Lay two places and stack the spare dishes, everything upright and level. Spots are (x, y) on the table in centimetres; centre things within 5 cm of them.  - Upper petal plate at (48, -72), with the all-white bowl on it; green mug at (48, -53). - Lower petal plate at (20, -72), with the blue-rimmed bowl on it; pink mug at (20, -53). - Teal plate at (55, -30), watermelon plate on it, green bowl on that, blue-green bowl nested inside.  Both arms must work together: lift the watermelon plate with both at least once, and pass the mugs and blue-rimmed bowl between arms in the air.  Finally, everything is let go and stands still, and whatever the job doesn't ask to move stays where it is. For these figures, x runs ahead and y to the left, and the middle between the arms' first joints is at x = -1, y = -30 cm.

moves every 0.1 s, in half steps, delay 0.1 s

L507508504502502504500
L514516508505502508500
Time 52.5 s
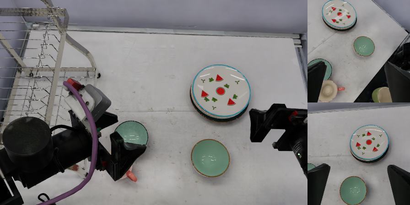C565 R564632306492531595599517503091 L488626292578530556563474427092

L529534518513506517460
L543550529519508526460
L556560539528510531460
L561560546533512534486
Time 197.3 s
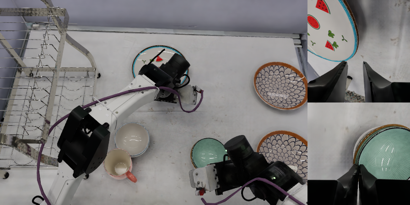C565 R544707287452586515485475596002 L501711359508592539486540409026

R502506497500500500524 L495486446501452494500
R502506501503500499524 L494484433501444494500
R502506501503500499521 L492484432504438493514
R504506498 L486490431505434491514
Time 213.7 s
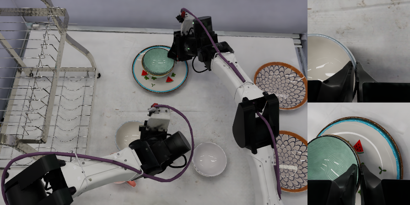C565 R515708398442559556581536546007 L497710320494562578599513498006

R497500501502498501522
R489496496499494506500
R486474496501492510500
R487464499501492510500
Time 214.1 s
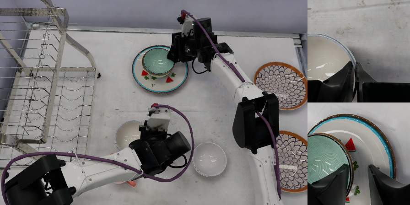C565 R517711398447562558584532543031 L497710320494562578599513498006

R491440499501492510500
R498416503501492510500
R503398495501490510500
R509400482499490509500
R514442443492486505500
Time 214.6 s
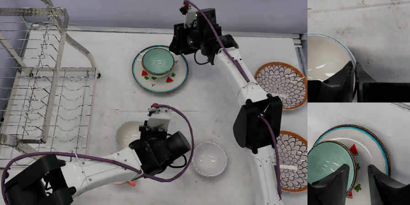C565 R519700400448560561585530544031 L497710320494562578599513498006

R514460411487484502500
R506446413493482503500
R503424422505482508500
R504426428511482509500
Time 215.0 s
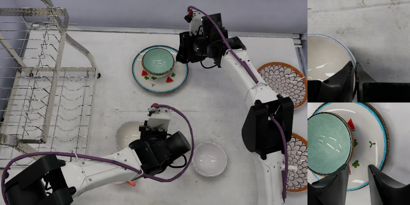C565 R525701389451568554586529542031 L497710320494562578599513498006

R510454415506482506500
R502460438506484509500
R498460445508484510508
R500464442510484511508
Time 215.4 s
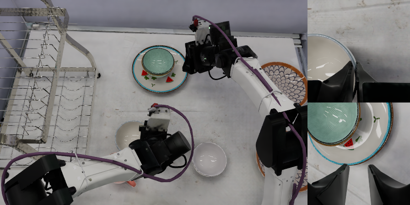C565 R529699377452571551586526545032 L497710320494562578599513498006

R506470424506484509506
R500462442507484511500
R499456448509484512500
R498462445511484513500
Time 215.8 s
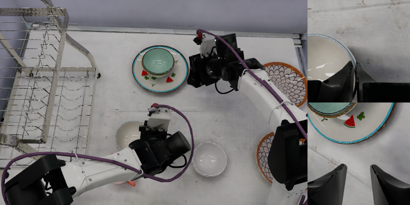C565 R534700366453573549585523547039 L497710320494562578599513498006

R504478423505484510500
R497476440504486512500
R495470443506486513500
R497472442508486514500
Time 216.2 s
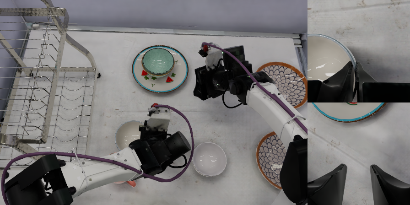C565 R538700355454574548584521549039 L497710320494562578599513498006

R506484424504486512500
R498480441503486514500
R496478444506486513500
R496484441504484512500
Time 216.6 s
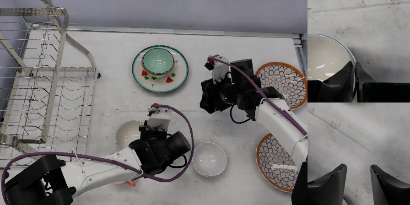C565 R543701344455575548584518551039 L497710320494562578599513498006

R503498422501484510500
R497490440502484513500
R497492440502484513500
R499498436500484512500
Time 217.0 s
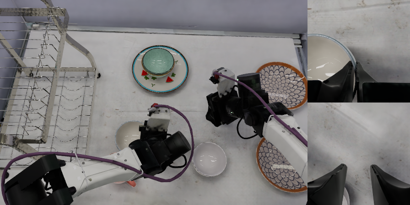C565 R547703334456576548583515553039 L497710320494562578599513498006

R501510421497484510500
R493502438498484511500
R491500445497484512500
R491502450496484511500
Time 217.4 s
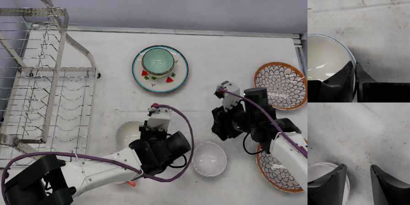C565 R551705325457577547582512556039 L497710320494562578599513498006

R492506448493486512500
R488504451493486512500
R484498457494486513500
R481498465493488515500
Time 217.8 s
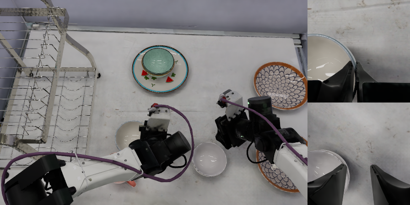C565 R554707319458578546581510558039 L497710320494562578599513498006

R479498469493488515500
R478498470493490515500
R478498470493490515500
R478496470492490516500
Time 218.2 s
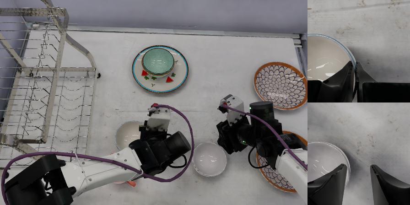C565 R555708315458578546580509559039 L497710320494562578599513498006

R479496473493490515500
R478496478492490516500
R476494481492490516500
R474492484492492516500
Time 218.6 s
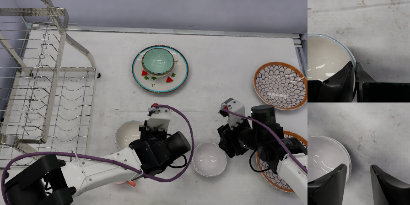C565 R556709313458579545580508559039 L497710320494562578599513498006

R471492487494492517500
R471492487494492517500
R471492487493492519500
R471490490494492517500
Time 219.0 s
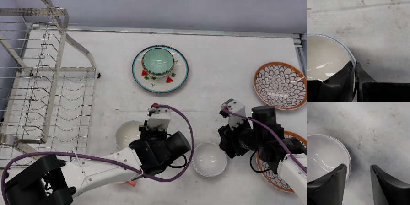C565 R556709313458579545580509560039 L497710320494562578599513498006

R475492492493494515500
R481492493496496511500
R488494497498498508500
R492494502
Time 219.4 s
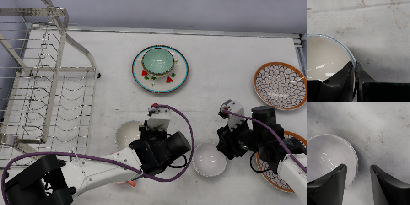C565 R554709311452577542577514562039 L497710320494562578599513498006

R496496502
R500496504
R500496504
R501498505
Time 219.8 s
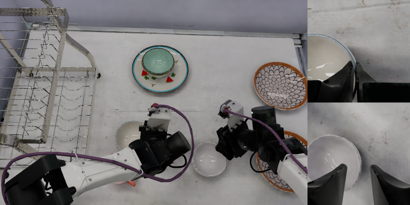C565 R553708311451577541577516562039 L497710320494562578599513498006

R501498505
R501498505
R501498505
R501498505
hold
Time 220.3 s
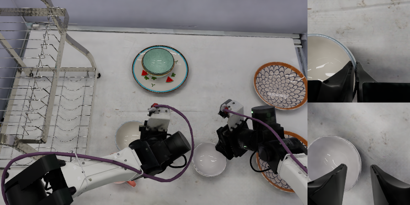C565 R553708311451576541577516562039 L497710320494562578599513498006

hold
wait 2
R502508501500500500493
R503514499500500500493
R503530499500500500494
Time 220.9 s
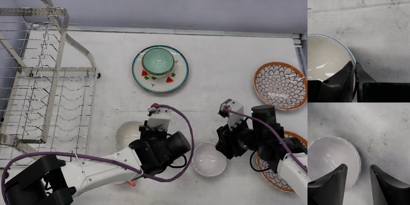C565 R553708312451577541577516562035 L497710320494562578599513498006

R501546498
R501560494
R500566488
R498550492
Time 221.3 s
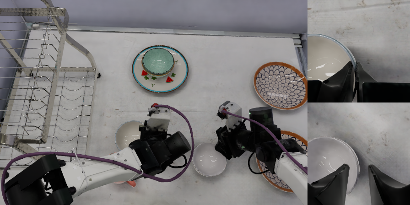C565 R553713311451577541577517562032 L497710320494562578599513498006

R498536496
R498522499
R499518497
R500516493
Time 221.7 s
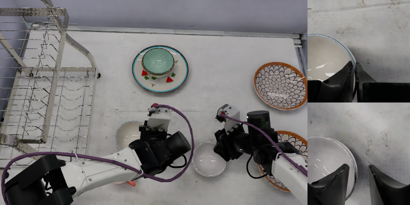C565 R553717312451576542577516562032 L497710320494562578599513498006

R502518489
R501518487
R501518487
R501516487497500498480
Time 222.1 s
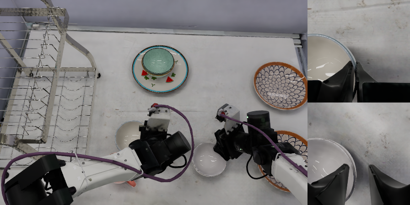C565 R553717312451576542577516562032 L497710320494562578599513498006

R500508493498500499480
R499504497500500500485
hold
hold
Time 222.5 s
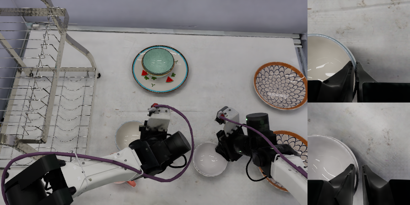C565 R553719311451577542577516561012 L497710320494562578599513498006

hold
R500500500500498500487
R500500500500498500487
R500500500500498500493
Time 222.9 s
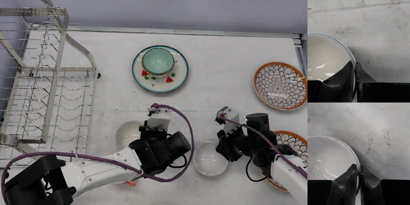C565 R553719311451576542577516561005 L497710320494562578599513498006

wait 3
R500492500
R500484500
R500472500
R500458500
R500452500
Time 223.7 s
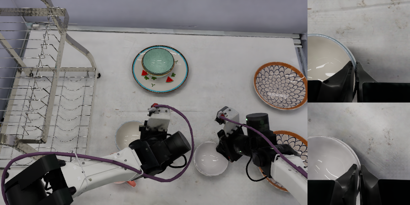C565 R553719310451577541577517561004 L497710320494562578599513498006

R499444506
R496448514509500501496
R496456514508500502496
R496466514508500502496
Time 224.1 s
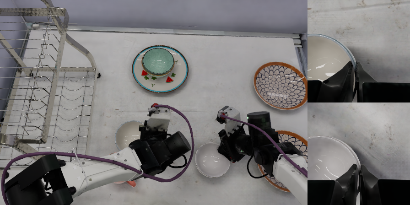C565 R553716309452579539578517561004 L497710320494562578599513498006

R494468513508500502496
R494466517510500503496
R494466517510500503496
R492468516510500503496
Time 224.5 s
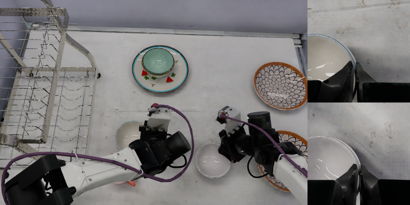C565 R553715309452579539578517560004 L497710320494562578599513498006

R494476513508500502496
R495490504
hold
R497502498
